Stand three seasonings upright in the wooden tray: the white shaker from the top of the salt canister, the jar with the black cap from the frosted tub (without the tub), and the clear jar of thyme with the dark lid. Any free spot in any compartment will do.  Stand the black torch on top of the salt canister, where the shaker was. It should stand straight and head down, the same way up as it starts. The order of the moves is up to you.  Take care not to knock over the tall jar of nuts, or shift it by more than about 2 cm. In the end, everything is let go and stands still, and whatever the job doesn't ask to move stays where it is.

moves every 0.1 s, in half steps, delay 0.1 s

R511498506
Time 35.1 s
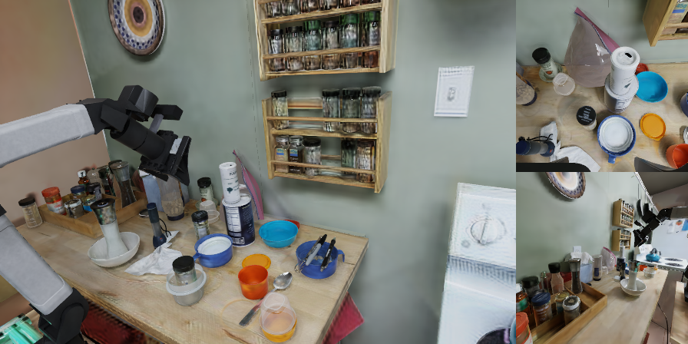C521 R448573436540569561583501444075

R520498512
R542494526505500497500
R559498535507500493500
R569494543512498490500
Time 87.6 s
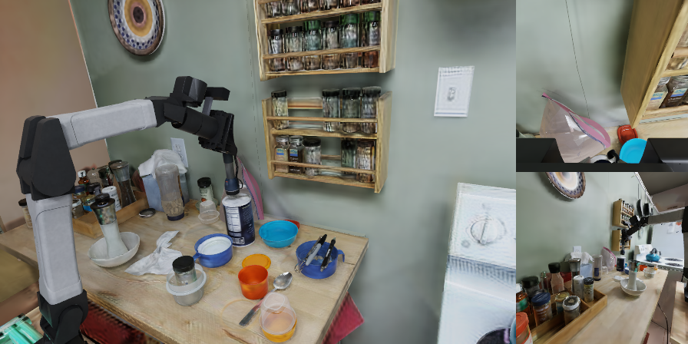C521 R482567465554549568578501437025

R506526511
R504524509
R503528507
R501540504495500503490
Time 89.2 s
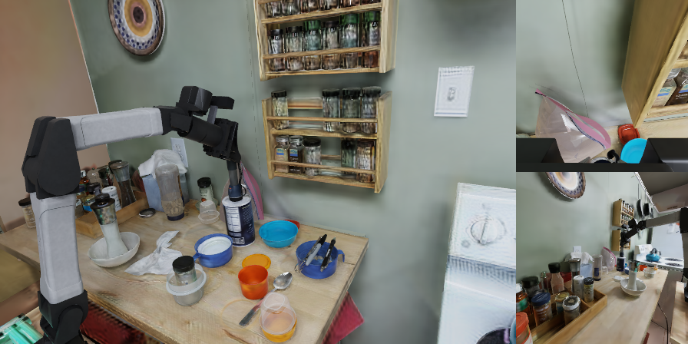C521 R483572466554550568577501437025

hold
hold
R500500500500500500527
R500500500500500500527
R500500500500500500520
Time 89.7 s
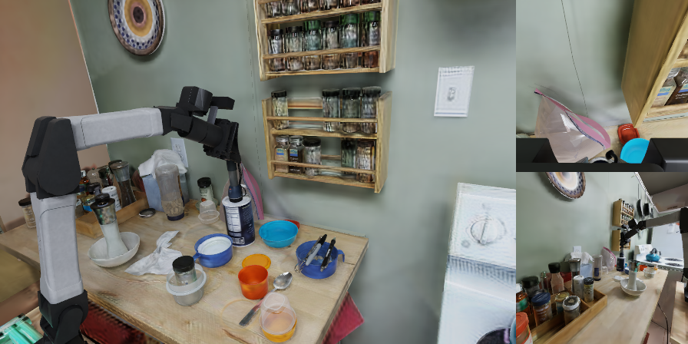C521 R484572466555550568577501437052

hold
hold
hold
R492498490
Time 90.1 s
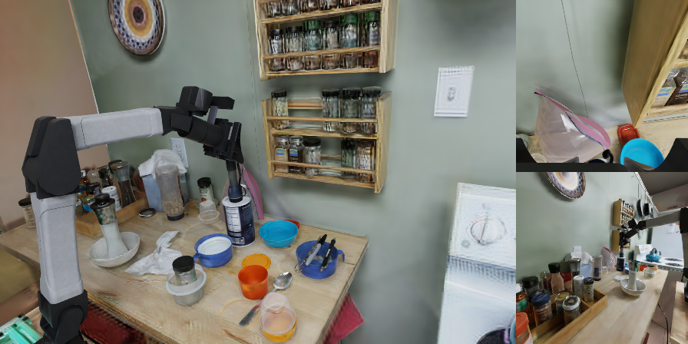C521 R484572466555550568577501437051

R483494481
R465486459
R450464440
R439444426505500495500
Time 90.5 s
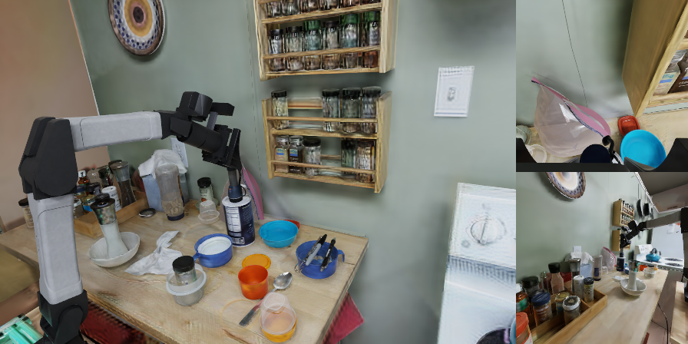C521 R479575460553553566577501437051

R436440419507500495500
R440466418505502495508
R448492421503504496508
R446510407500510500512
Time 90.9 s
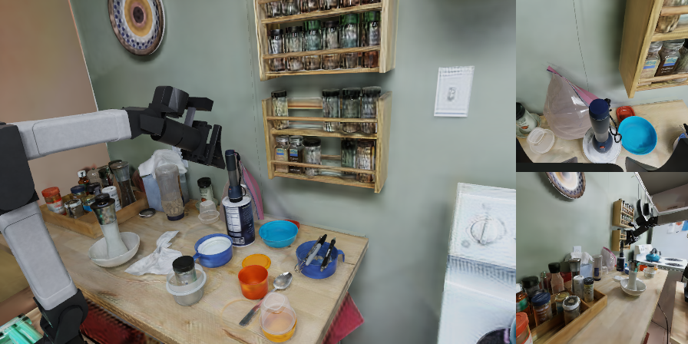C521 R468571447554551566577501436061

R445512392502514498507
R438510373504518499512
R434512364505520497507
R437534368503520496500
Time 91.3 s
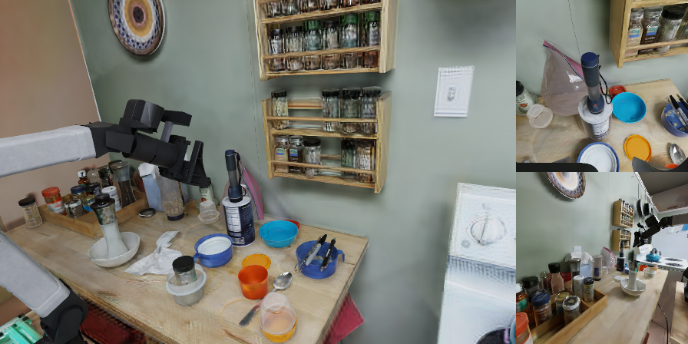C521 R457575427560551562572501430075

R440556375502520498500
R444580384500520500500
R449592391500518500500
R456590406500516500500
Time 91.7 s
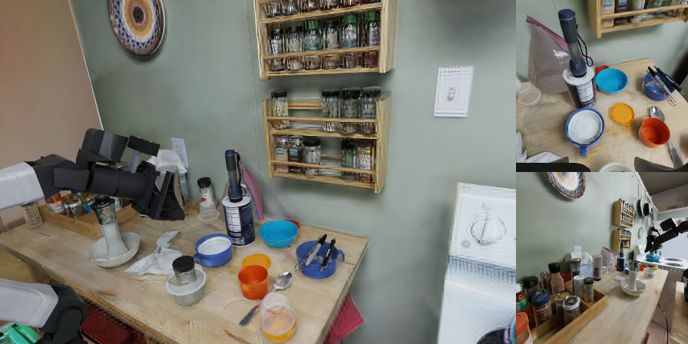C521 R448587410565550557565501424074

R462588420500512500500
R469574439500508500500
R472564452
R477548471500498500500
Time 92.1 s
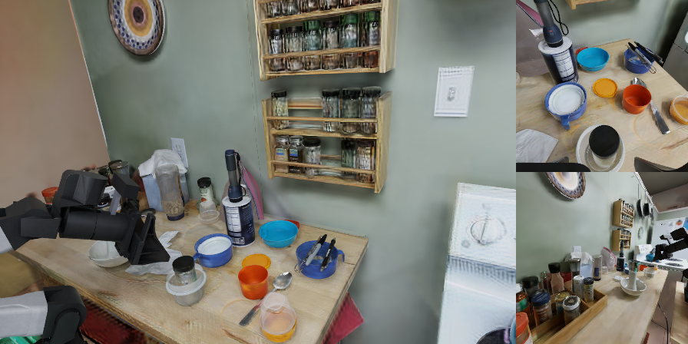C521 R443600396571550550557501418074

R481536482
R485518493502494498500
R490508498500494500500
R491502504500494500500
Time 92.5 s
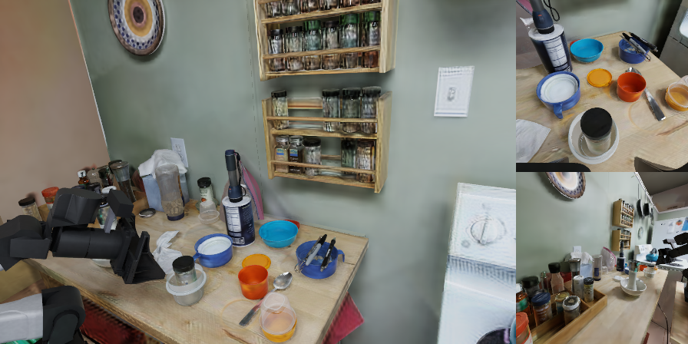C521 R442605394571549550557501418074

R493502503
R493502503
R494502501
R495502503
R495500503
